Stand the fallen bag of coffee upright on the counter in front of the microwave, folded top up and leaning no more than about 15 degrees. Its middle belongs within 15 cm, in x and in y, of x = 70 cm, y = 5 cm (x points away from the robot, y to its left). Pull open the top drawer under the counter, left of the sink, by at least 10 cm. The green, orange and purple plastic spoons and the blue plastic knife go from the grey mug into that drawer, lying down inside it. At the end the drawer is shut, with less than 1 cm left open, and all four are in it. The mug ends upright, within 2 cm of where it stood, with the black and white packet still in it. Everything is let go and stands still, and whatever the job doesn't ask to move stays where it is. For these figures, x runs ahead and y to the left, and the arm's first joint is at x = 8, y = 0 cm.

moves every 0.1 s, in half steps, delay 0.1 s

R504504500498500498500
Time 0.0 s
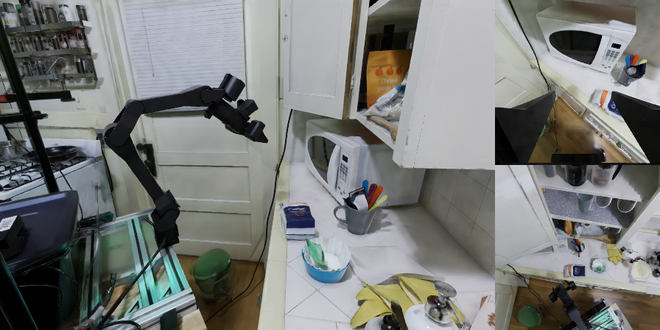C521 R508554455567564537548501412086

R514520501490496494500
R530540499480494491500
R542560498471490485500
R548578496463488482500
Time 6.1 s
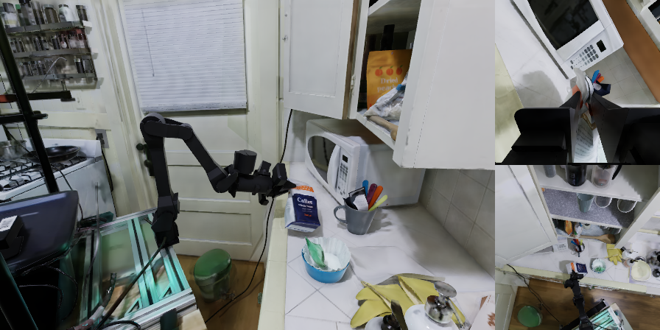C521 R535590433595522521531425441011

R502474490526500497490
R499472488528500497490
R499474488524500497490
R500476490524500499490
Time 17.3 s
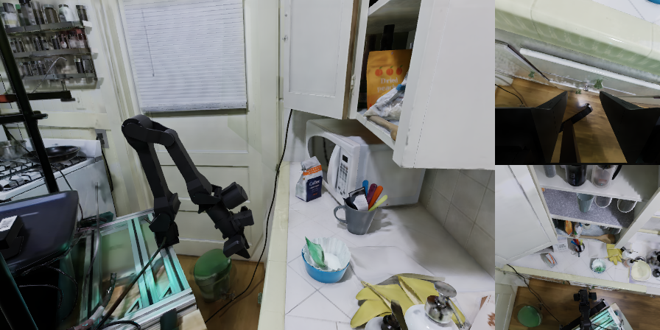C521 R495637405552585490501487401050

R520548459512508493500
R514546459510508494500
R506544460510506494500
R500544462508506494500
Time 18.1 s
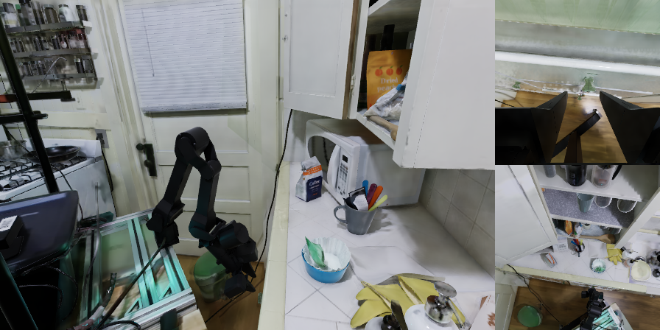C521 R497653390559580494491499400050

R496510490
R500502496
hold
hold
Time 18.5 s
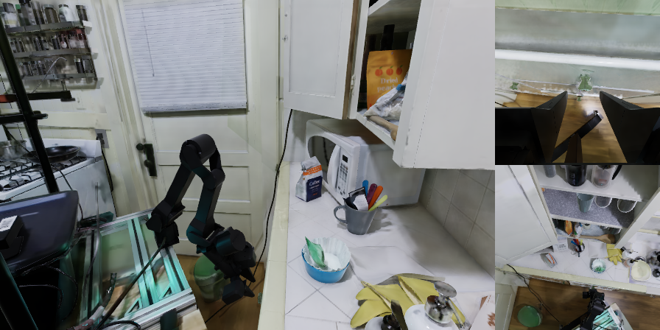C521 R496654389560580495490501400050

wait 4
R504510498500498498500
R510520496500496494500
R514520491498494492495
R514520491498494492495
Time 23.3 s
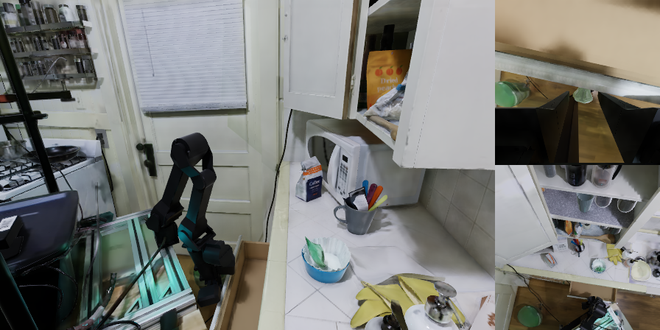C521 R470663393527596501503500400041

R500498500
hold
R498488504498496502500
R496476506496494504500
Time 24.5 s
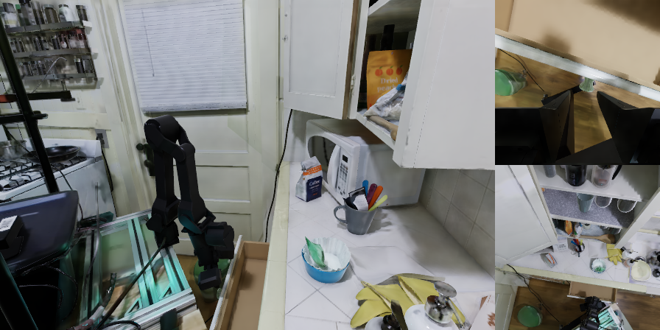C521 R468653397521598496515493401041

R495480518486486505500
R497478518486486505495
R495478520486486505495
R497478520486486505500
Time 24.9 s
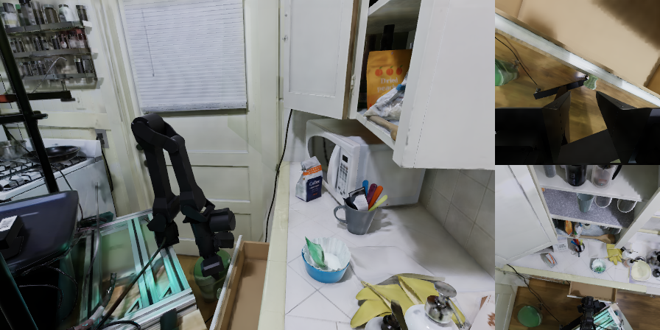C521 R467648401518598488526483405034

R499478518486486505500
R499478518486486503495
R499478518486486503495
R497478520486486505500
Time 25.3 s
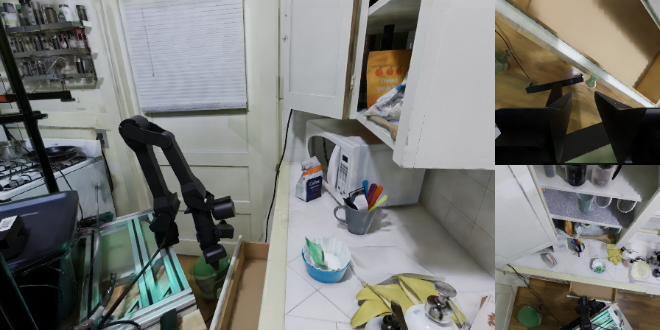C521 R466644404517596480536475410029

R499478518486486505500
R497478518486486503500
R499478518486486503500
R497478520486486505500
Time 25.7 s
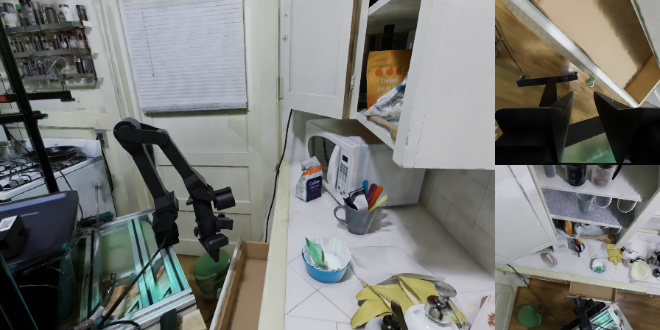C521 R466640408517595472546468417032

R499476520486486503500
R499486512492492502500
R500496502
hold
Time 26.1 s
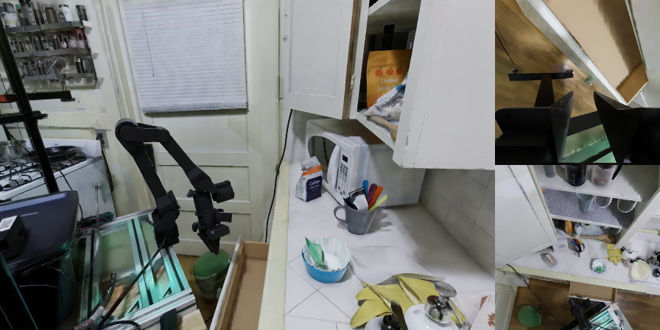C521 R466637410517593468551464422032

hold
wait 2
R506496504502500498500
R518492511504502496500
R541484520510506494500
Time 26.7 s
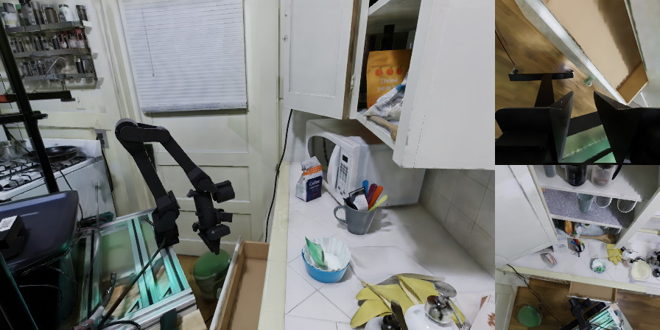C521 R467636411518593469550464421032

R563474529516510489500
R584464536519512485500
R600456540521514483500
R614446539523516481500
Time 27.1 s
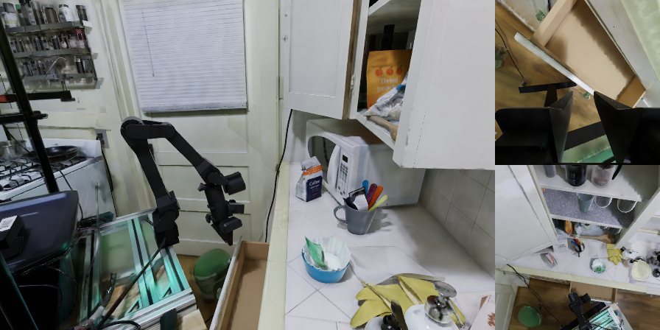C521 R483630418524595478541470414032

R626436535525516479500
R637426530527516475500
R643418522529516473500
R645410512527514471500
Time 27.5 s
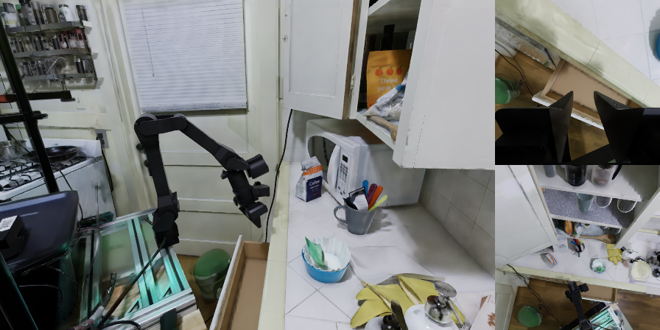C521 R510617424538592492526481405032

R644404500527514471500
R638400492525512471500
R631398480523512469500
R619400475521510471500
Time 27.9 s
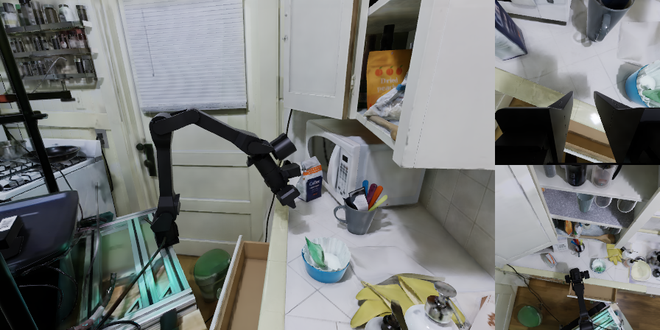C521 R538598423555583503515493401032

R609402469519508471500
R595408466517508473500
R579416465513506475500
R565426467511504480500
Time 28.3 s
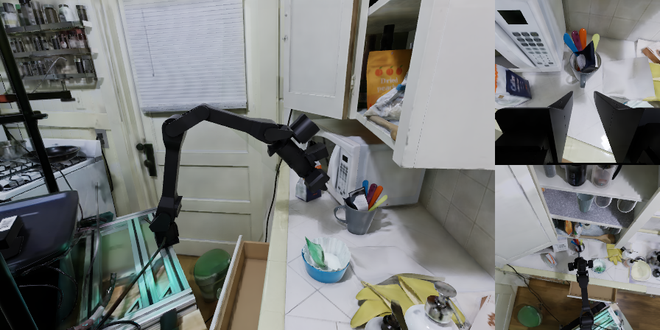C521 R558581416570571508509503400032

R549440472507502484500
R533456477505502488500
R517476485504502494500
R508488496
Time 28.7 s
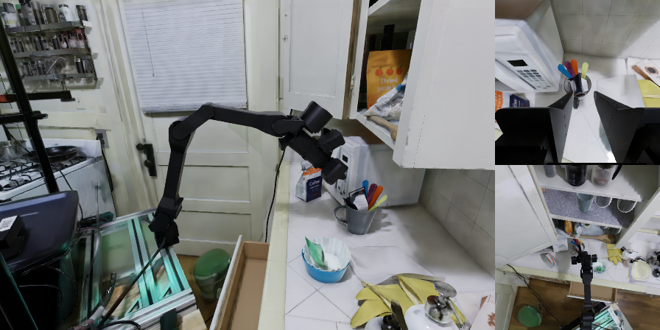C521 R566572411576564510507507400032

R502496498
hold
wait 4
R506502502498498496500
R520506511494494492500
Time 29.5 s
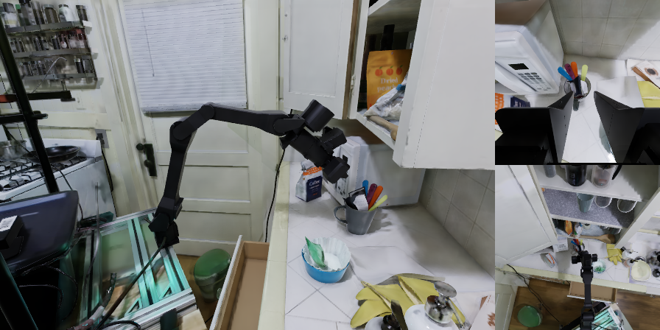C521 R566572411577564510508507401032

R539514518485488485500
R553522530479482479500
R562526539473478473500
R564528545469476469500
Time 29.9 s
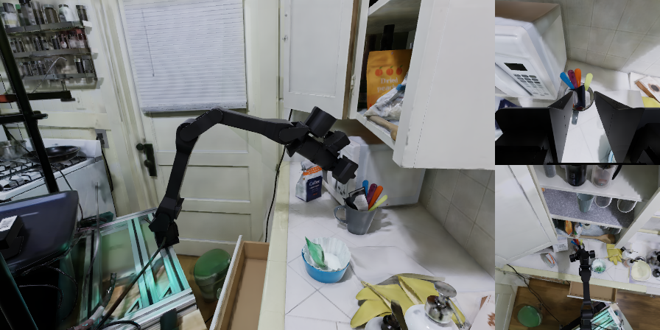C521 R576576417583554513520493402032

R562532551467474467500
R554530552467476465500
R544530550469480467500
R536526547473484469500
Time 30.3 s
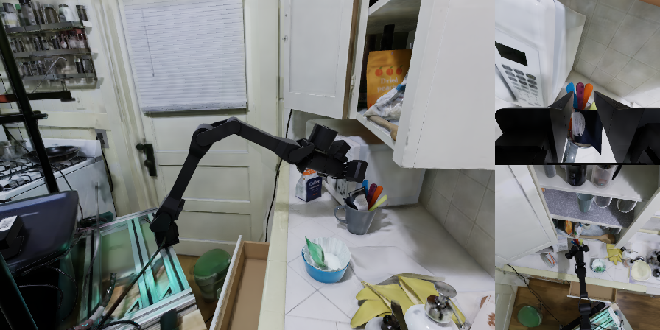C521 R587582427591537518531465412032

R526524541475486473500
R515516531481490479500
R509510518490496488500
R502502508496498494500
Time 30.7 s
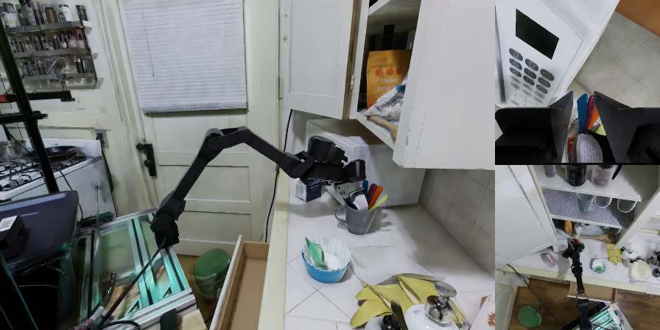C521 R591586434594526521532449420032

hold
hold
hold
hold
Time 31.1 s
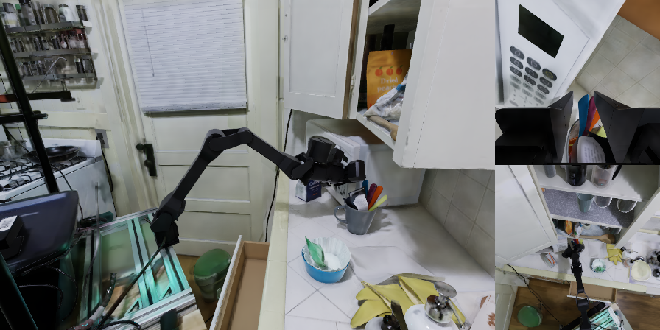C521 R591586434594526521531449420032

hold
hold
hold
R500496502
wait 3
R508506494507504514500
R514514489513508525500
R515518487513510523500
R514520489509506516500
R512524493504502508500
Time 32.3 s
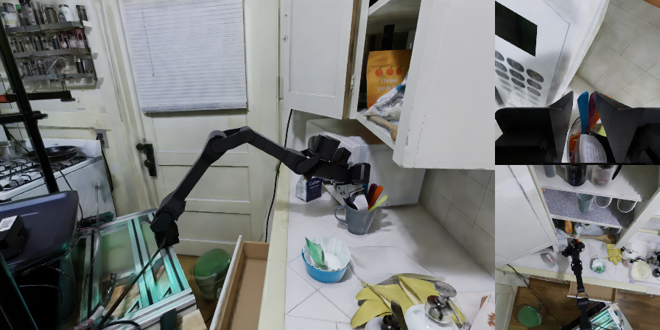C521 R593589432591537518533459415032

R512524493
R508516496
R504506500
R502500502500500500491
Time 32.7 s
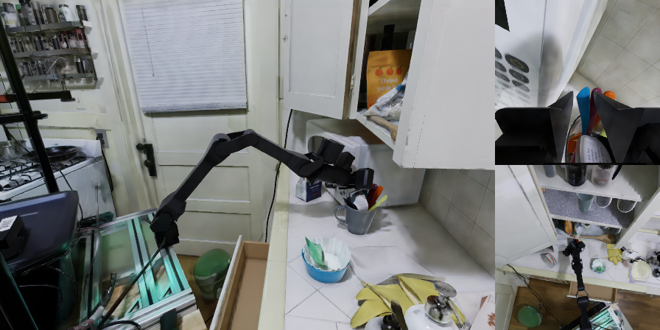C521 R595592431591538518534460415032

R502502498500500500491
R502502500500500500493
R502504500500500502495
R502504500500500502491
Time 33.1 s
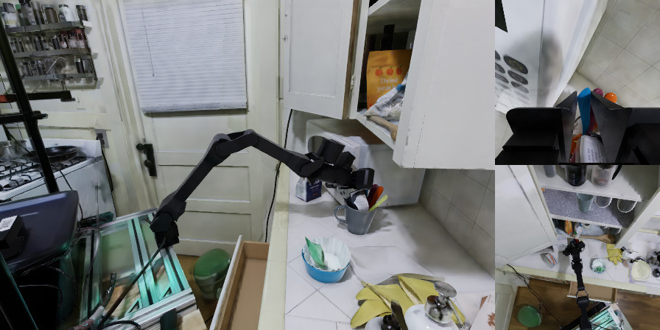C521 R595592431591538518534460415019

R502500498500500500493
R502502500500500500490
R502504502500500500491
R502500502500500500485
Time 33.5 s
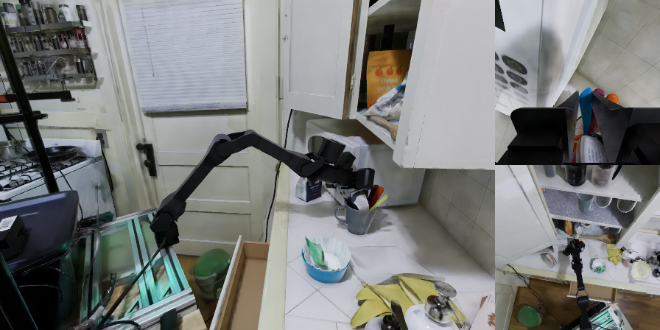C521 R595592432591538518534460415015

R502504502500500500486
R498488498504502498486
R496478496508502494490
R496468494510504492490
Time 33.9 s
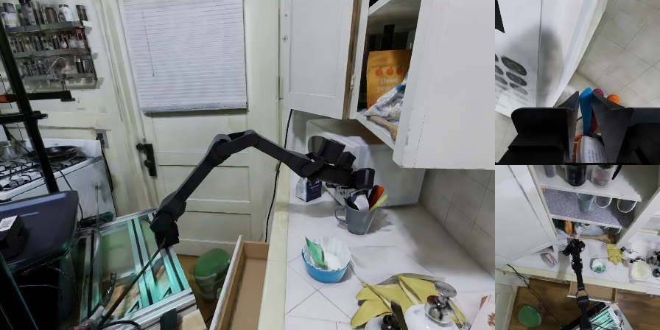C521 R595591431591537518533462414015

R498466496510504492490
R496466498510504492490
R496468498510504492490
R496470496512504491490
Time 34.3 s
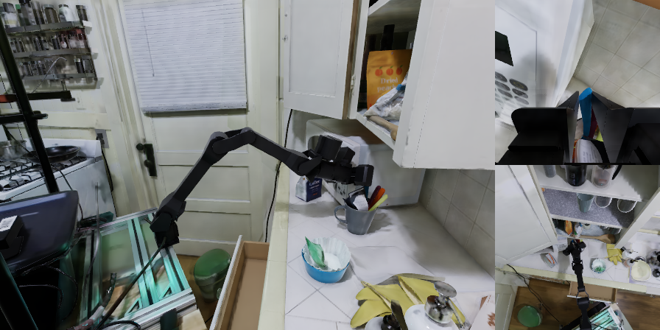C521 R595586431593531518529465411015

R496468496510504492490
R494468496510502492490
R494468496510502492490
R496466496512504491490
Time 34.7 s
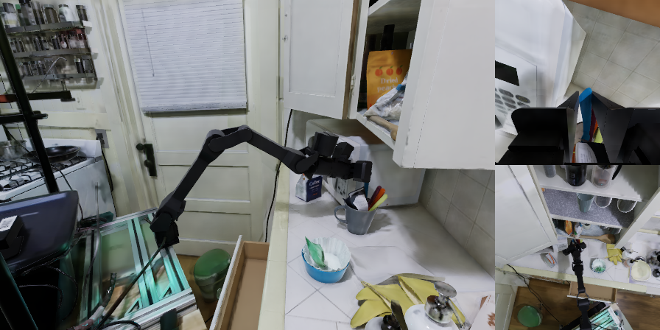C521 R594579430595524517524471407015

R496468498512504491490
R494468498512504491490
R494468496510504492490
R494466498510504490490
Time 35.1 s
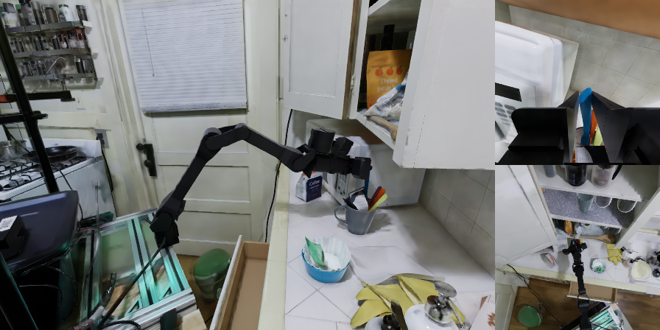C521 R593573429597518516520477405015

R494468498510502492490
R494468496510502492490
R492468494512504491490
R492468494512504491490
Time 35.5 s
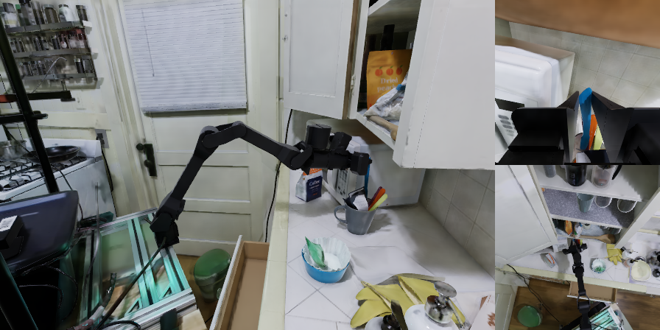C521 R592568428598512515517481403015

R494470496510504492490
R494470494510504492490
R492470492510504492490
R490468492512502491490
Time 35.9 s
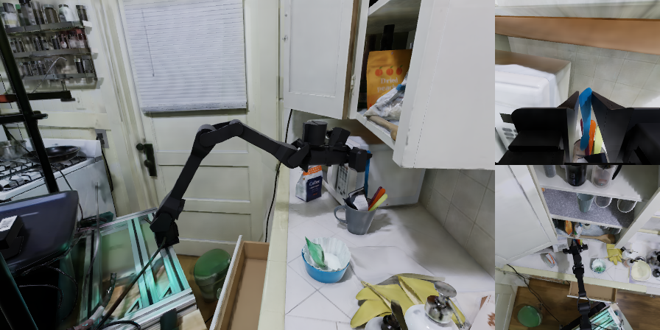C521 R590562427599505512513488402015

R492470492510502492490
R490474490510504492490
R488472489510504492490
R488474489510502492490
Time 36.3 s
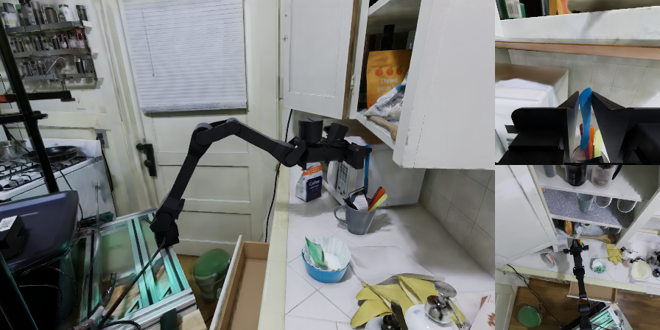C521 R588557425599499510510494401015

R488474491508502492490
R484476491505502488490
R480478493503502486490
R476480495505502486490
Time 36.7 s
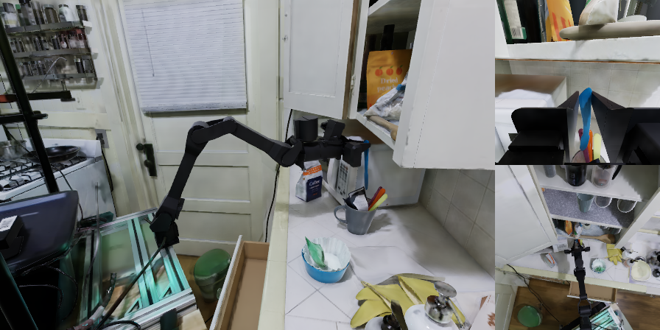C521 R585552423599491509508497400015

R476480495505502488490
R478484497503500488490
R480486497502500490490
R482488499502500490490
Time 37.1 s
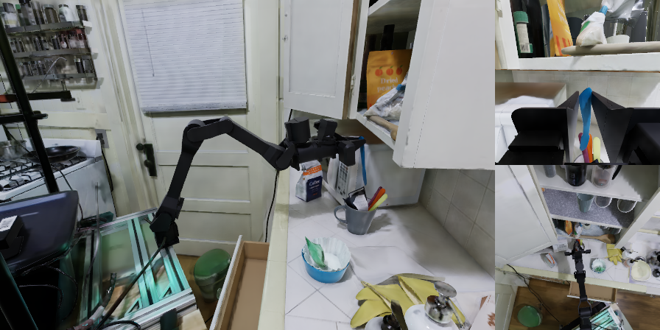C521 R581549422598483507507499400015

R484490499502500492490
R484488499502500490490
R486490499502500492490
R490492498502500494490
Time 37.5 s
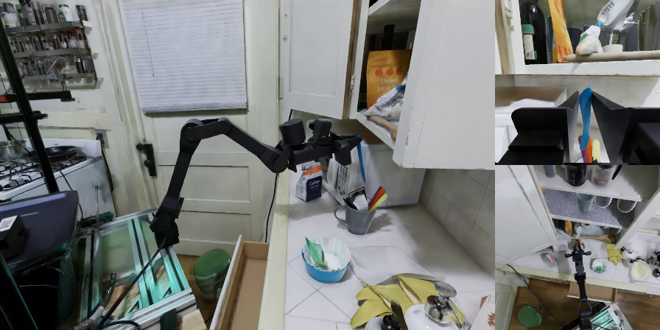C521 R578548422597478507507500400015

R490492498502500496490
R490492498500500494490
R490492498
R490492500500500494490
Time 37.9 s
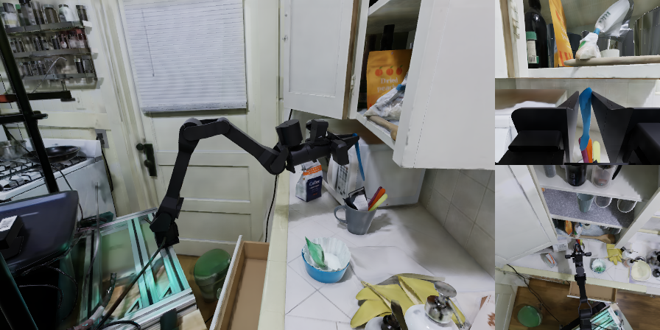C521 R576546422596474507507500400015

R490494500
R492494498502500494490
R492494498
R492494498502500496490
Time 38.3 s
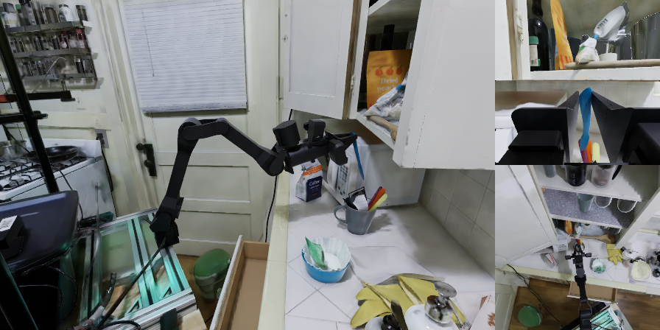C521 R575545421595471507507500400015

R492494500502500496490
R490492500502500494490
R490492500502500494490
R490492498500500494490
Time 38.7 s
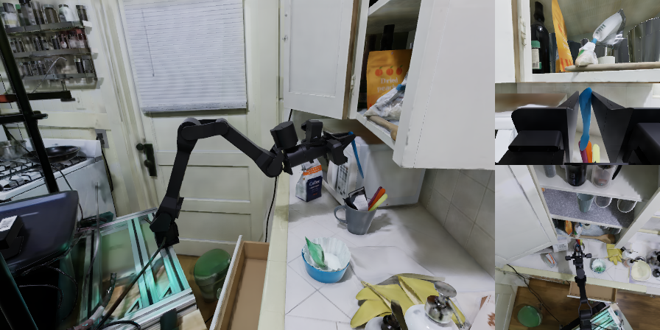C521 R573545421595468507507501400015

R494494498
R498496502
hold
hold
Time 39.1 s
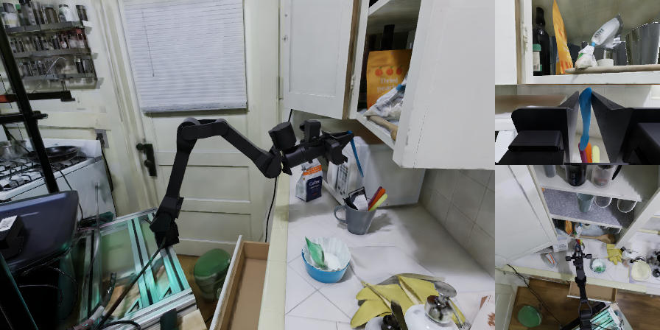C521 R572544421594467506507501400015

R500496500
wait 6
R496500500498502502490
R486500501494506506490
R470502501487510513490
R454504500481514519490
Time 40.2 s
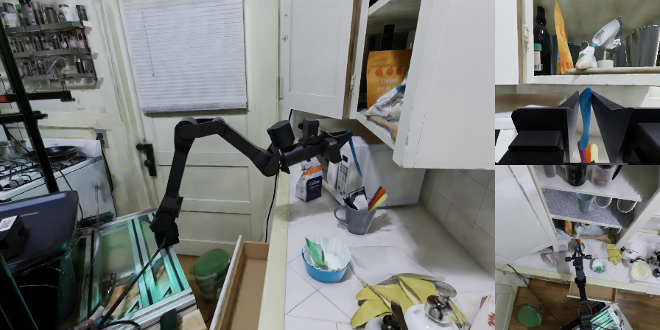C521 R570544421596471505504497400015

R438512497473518525490
R422522495467520529490
R409536490461520534490
R399546486457518536490
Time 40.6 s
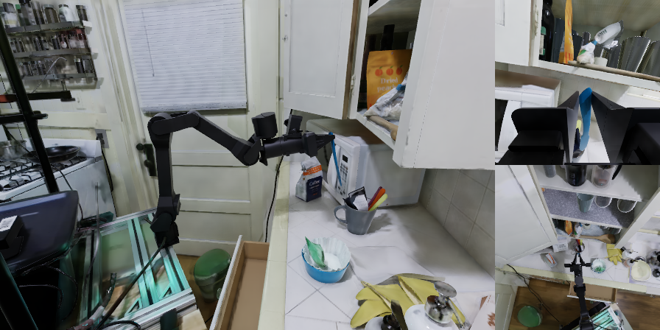C521 R554547421599490497495474403015

R395556482453516536490
R393564481453514536490
R397566478455512534490
R407566478459508532490
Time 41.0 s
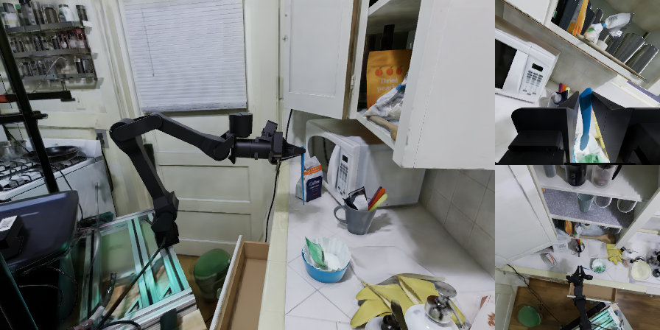C521 R533559417598513487497444418015

R421558479465504528490
R441546482475504521490
R464528490484502511490
R486512497494500504490
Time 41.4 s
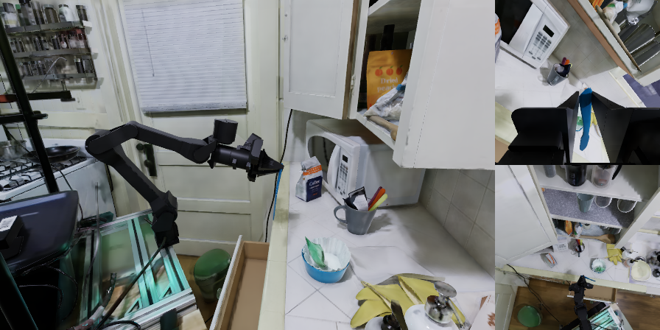C521 R520567414595524482504429429015

hold
hold
hold
hold
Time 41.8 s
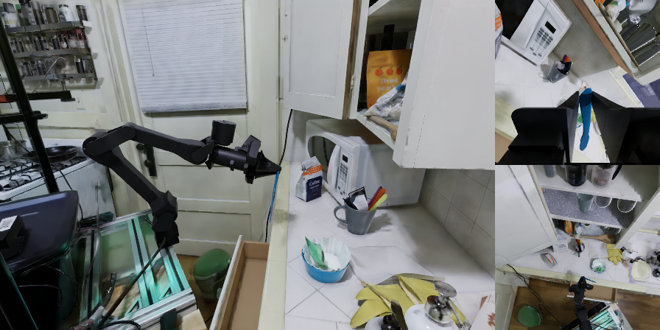C521 R520568414595524482505429430015

hold
R500542498493498512490
R494646496476490545490
R461762488462478584490
R407806480458468602490
R369768480470468597490
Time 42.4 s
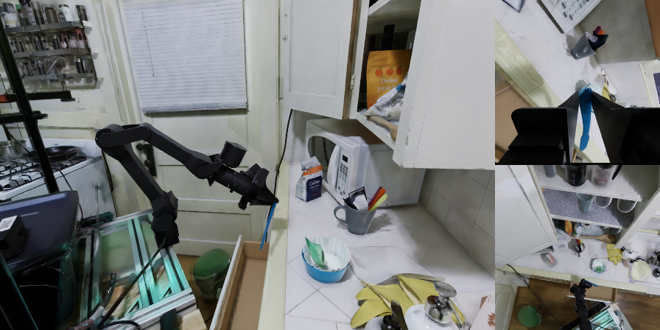C521 R511610411576563485548429449015

R389670487483478567490
R448568494495490528490
R488514499500498506490
hold
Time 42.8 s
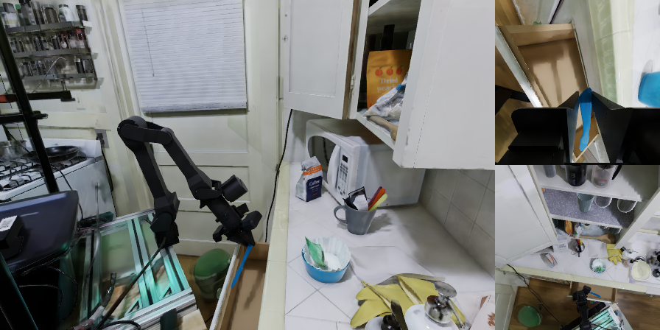C521 R497631409556582487572444459015

hold
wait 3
R502510500506502500490
R504522498512504499490
R504526496516506497490
